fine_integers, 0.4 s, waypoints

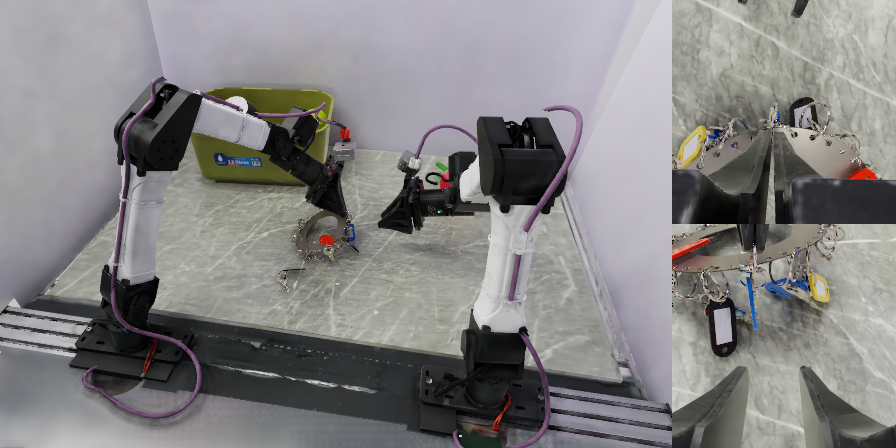R 354 -107 84, 11 96 -24, 99 -10 5, 28. L 352 -16 95, -2 -85 -53, -99 -5 12, 3. Camera -452 -143 705, 77 14 -62, 17 -98 0
35419,-10743,8358,-14550,-13707,-11921,2817,35184,-1635,9477,16735,-14971,8056,286

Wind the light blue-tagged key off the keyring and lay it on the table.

34295,-10057,9566,-14206,-12965,-11805,2748,34726,-2705,13192,15100,-14982,9472,0
